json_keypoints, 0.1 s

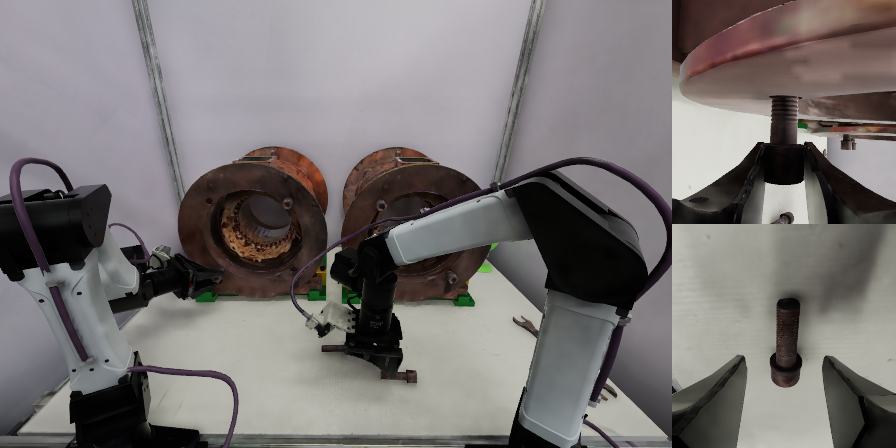R 170 -108 49, -1 5 -100, 100 1 -1, 45. L 340 323 109, 86 -46 -22, 7 -31 95, 21. Camera -238 -42 500, 93 8 -37, 9 -100 0
{"right": {"points": [170.4, -114.4, 168.5, 137.5, -108.4, 48.8, 202.1, -108.0, 48.5]}, "left": {"points": [236.0, 377.3, 134.6, 341.2, 316.2, 128.4, 338.1, 329.1, 89.1]}}

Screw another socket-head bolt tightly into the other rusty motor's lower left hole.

{"right": {"points": [170.6, -114.4, 168.5, 138.0, -108.4, 48.8, 201.8, -108.0, 48.5]}, "left": {"points": [229.6, 377.4, 134.3, 333.0, 317.8, 118.1, 331.6, 323.8, 99.1]}}
